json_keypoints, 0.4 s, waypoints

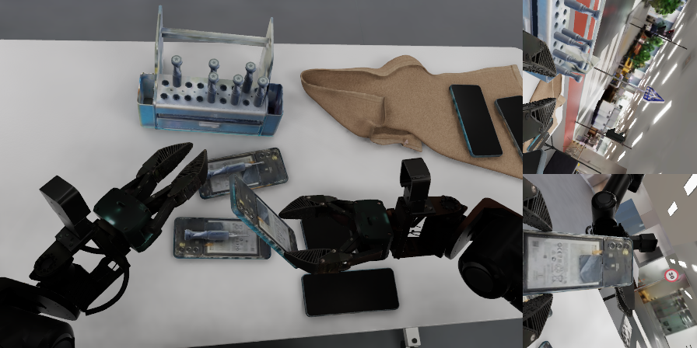R 367 52 146, -1 99 -10, 91 -3 -42, 74. L 485 178 183, 74 -67 0, -60 -66 44, 27. Camera 152 207 889, 38 -16 -91, -6 -99 15
{"right": {"points": [367.9, -67.6, 158.3, 323.9, 53.4, 165.6, 409.3, 50.2, 126.2]}, "left": {"points": [396.2, 258.2, 183.2, 470.9, 162.0, 193.8, 499.3, 193.2, 172.9]}}

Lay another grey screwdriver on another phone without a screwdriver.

{"right": {"points": [323.8, -22.4, 148.8, 282.3, 85.0, 98.2, 355.3, 78.6, 80.9]}, "left": {"points": [452.9, 246.4, 171.2, 554.5, 181.6, 151.2, 568.6, 223.6, 139.5]}}
